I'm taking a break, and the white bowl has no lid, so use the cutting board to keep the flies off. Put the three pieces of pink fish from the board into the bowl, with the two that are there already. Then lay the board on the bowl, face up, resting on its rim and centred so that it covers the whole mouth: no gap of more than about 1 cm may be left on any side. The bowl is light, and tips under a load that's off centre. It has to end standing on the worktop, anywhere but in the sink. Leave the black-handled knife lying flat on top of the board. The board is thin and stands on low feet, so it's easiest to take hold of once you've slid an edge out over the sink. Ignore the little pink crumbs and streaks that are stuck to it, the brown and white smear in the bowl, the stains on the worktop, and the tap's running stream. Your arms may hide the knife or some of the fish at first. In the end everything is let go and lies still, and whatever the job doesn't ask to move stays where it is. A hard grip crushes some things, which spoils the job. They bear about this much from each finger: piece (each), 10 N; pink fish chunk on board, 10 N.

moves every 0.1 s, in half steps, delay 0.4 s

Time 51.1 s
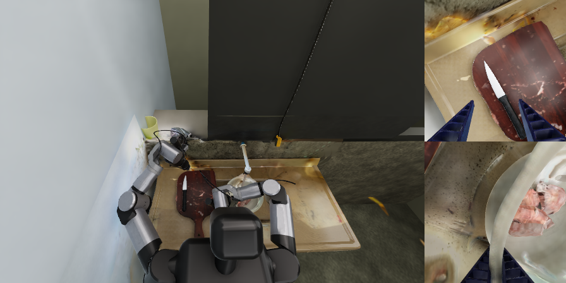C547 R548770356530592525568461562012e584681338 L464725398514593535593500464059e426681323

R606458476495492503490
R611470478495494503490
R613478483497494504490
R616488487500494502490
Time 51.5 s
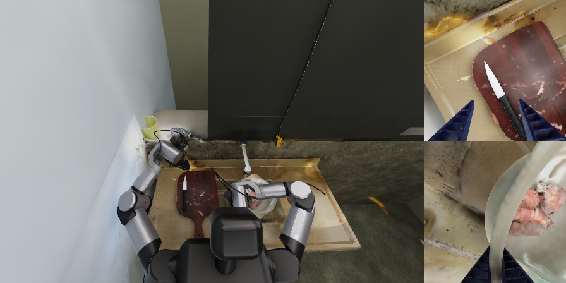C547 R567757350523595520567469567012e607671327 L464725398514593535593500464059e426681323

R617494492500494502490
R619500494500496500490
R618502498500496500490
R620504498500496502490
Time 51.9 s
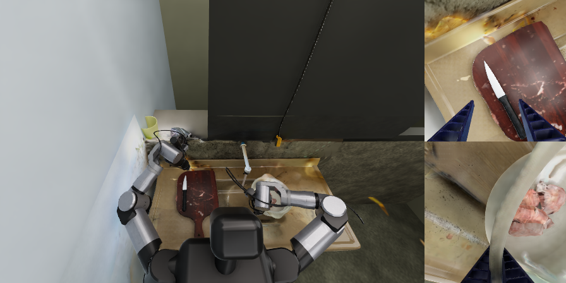C547 R591752347521596520563471572012e627666308 L464725398514593535593500464059e426681323

R624504501500498500490
R624502501500498500490
R622502501502496500490
R611504501502498500490
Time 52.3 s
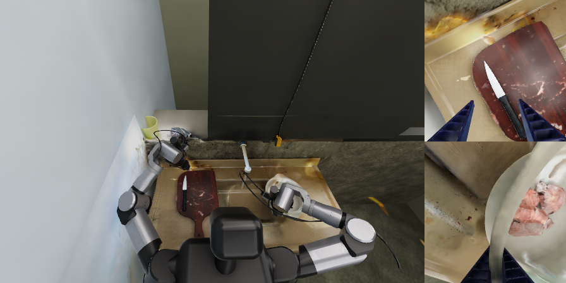C547 R616752346519596520559472576012e637664287 L464725398514593535593500464059e426681323

R601506501500498502490
R567518501e497488493
R540530501e497492504
R512532500
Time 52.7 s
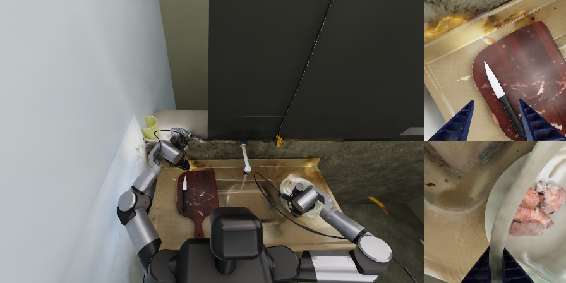C547 R641753346519596521555472579012e639663275 L464725398514593535593500464059e426681323

R504526503
R497516504
R496508501
R496506499
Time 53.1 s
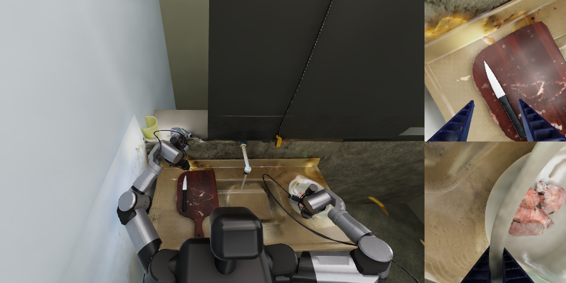C547 R651757346519596520555472579012e638662273 L464725398514593535593500464059e426681323

R496506499
R496504499
R494504501
R496504501
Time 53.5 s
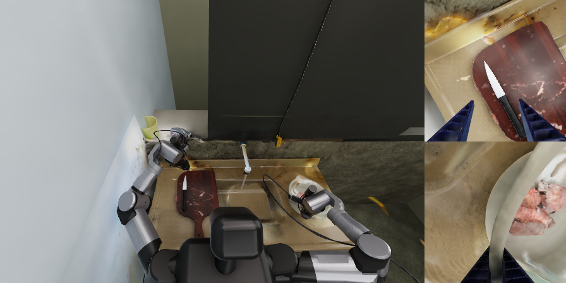C547 R651759346519596521555472578012e639662274 L464725398514593535593500464059e426681323

R496502499
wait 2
R498502500500498500531
R498502500500498500531
R500500500500500500523
R502498500502500500505
R497470493
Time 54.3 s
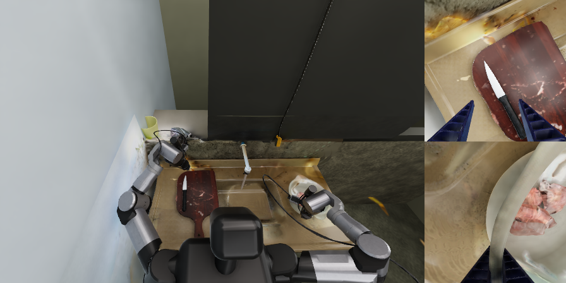C547 R650759347518596521555472579018e639662274 L464725398514593535593500464059e426681323

R492444486
R468418488500506502505
R444406484497512506505
R405448498496522511500
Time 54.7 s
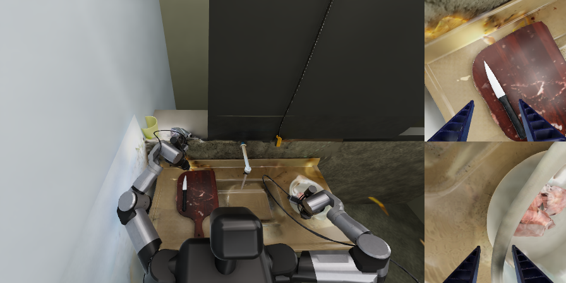C547 R650758345518596521555473579041e638662273 L464725398514593535593500464059e426681323

R379496508495532517500
R363522509490532523500
R368520510492536523500
R368524512493536527500
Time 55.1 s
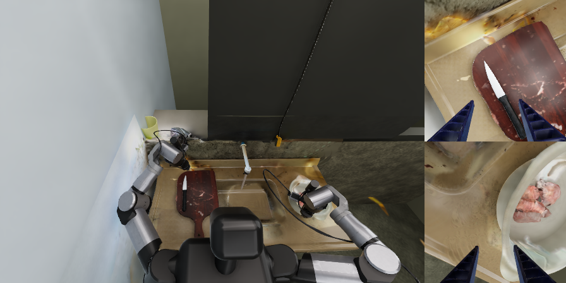C547 R639743342516597517566477572045e638661272 L464725398514593535593500464059e426681323

R370526514497536530500
R379528520502536535500
R387530519507532540500
R408532519511530542500
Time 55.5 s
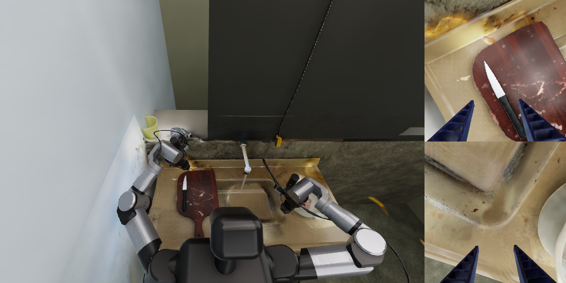C547 R610748344501600508585495552045e637663284 L464725398514593535593500464059e426681323

R418534516515528543500
R428534518517530542500
R426534516515528543500
R426532516515528543500
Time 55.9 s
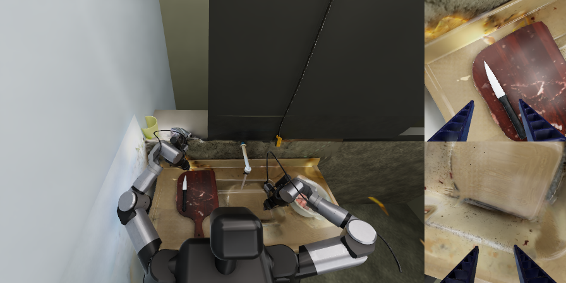C547 R586754349475595516593520530045e637666289 L464725398514593535593500464059e426681323

R426534516515528543500
R421534513515526545500
R421534511510522550500
R453522500503508529500e506552515
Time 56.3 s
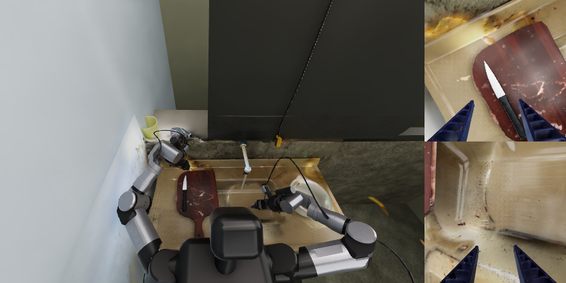C547 R571760354452580536588546514045e638668288 L464725398514593535593500464059e426681323

R494514499499502506500e507528495
R503496507
hold
hold
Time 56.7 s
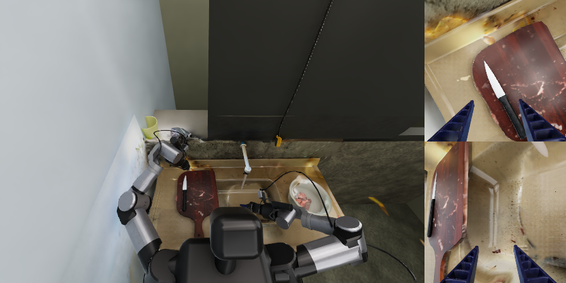C547 R556766356437560549572569507045e639675291 L464725398514593535593500464059e426681323

hold
hold
R486504502497500508500
R471508503495502515500
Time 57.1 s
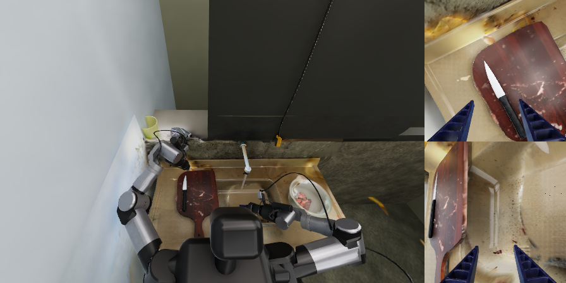C547 R557766357437560549571570507045e639679292 L464725398514593535593500464059e426681323

R446514505491502529500
R432518505489502539500
R418524504486500546500
R412528505484502548500
R420526505487504542500
R434522505490504537500
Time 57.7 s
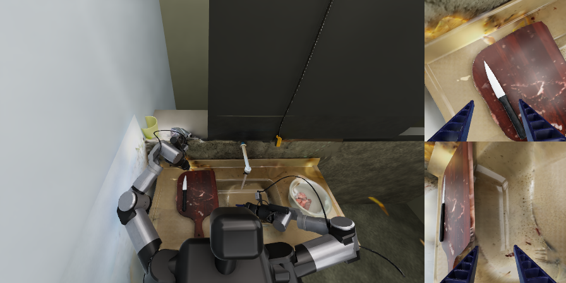C547 R547768358428550549557582500045e637686297 L464725398514593535593500464059e426681323

R455520504492504525500
R469514503495502517500
R485506504499502508500
R496504499
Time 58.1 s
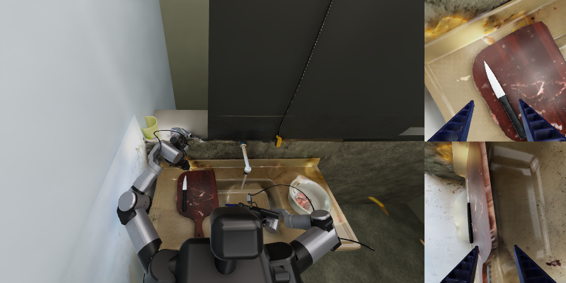C547 R530772359416529546528595491045e631699307 L464725398514593535593500464059e426681323

hold
hold
hold
hold
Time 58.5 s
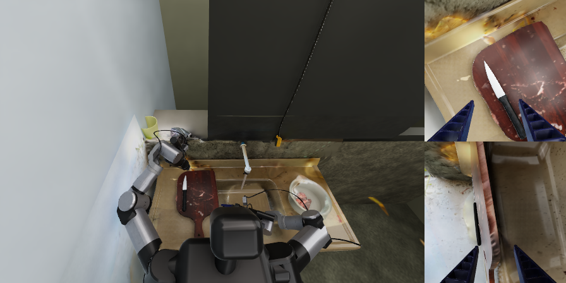C547 R526774359415524546522597489045e627706310 L464725398514593535593500464059e426681323

R482500513500500502500
R461502524
R447500527501500504500
R446500529
R451502528504500503500
R455502527
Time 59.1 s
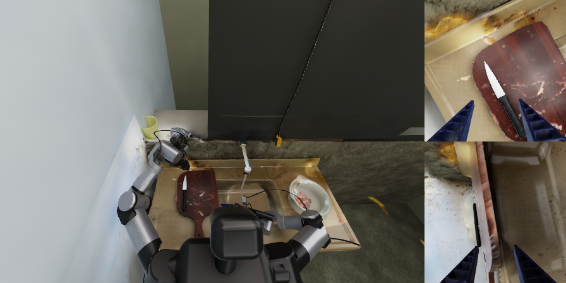C547 R522774361415524546521597488045e625708311 L464725398514593535593500464059e426681323

R473500516502500502460
R488492508501500504460
R497486504501500504469
R495480503503500505480
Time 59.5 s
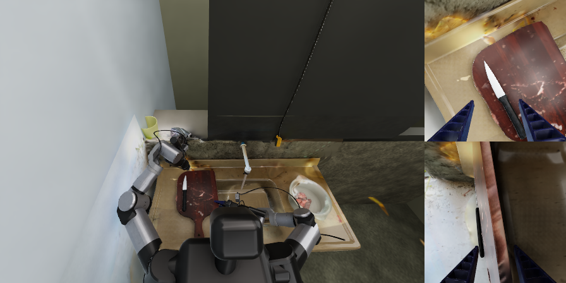C547 R512775366414522547519598489045e620713315 L464725398514593535593500464059e426681323

R495478503503500507481
R497478504503500507482
R500480502503500507483
R500482502503500505484
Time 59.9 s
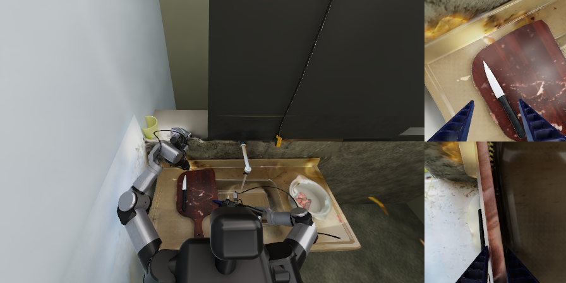C547 R510773367414519547517598491019e618714316 L464725398514593535593500464059e426681323

R502484502503500505486
R502484502503500505487
R504470503505500509488
R502450502506500513490
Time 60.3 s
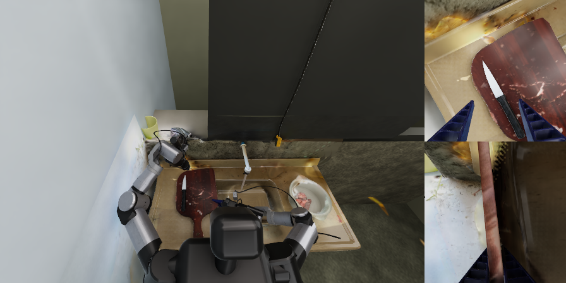C547 R510769367413514547512599493014e618714316 L464725398514593535593500464059e426681323

R500434502509500518490e512500488
R494414501512500522490e510502488
R493418503512500522490
R495428503511500518490
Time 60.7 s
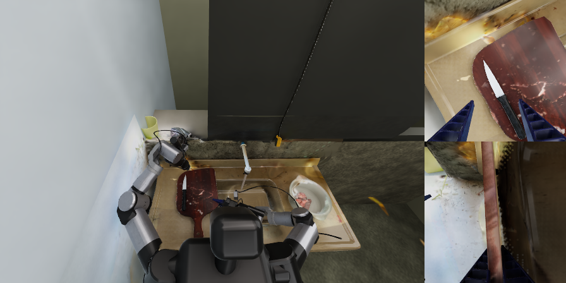C547 R512767367413512548510599494014e619713315 L464725398514593535593500464059e426681323

R496454501508500512490
R495468503507500509490
R495474503505500507490
R493474503503500507490
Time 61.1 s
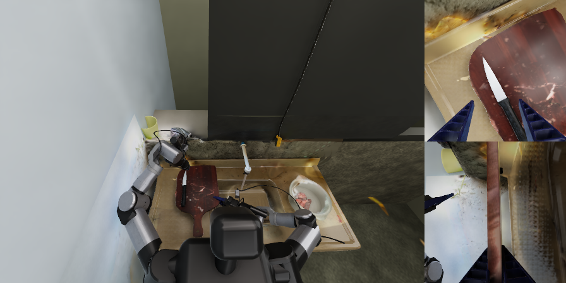C547 R511756367412500548500600499015e621713313 L464725398514593535593500464059e426681323

R494474501503500507490
R493476503503498505490
R496482501
R498490502
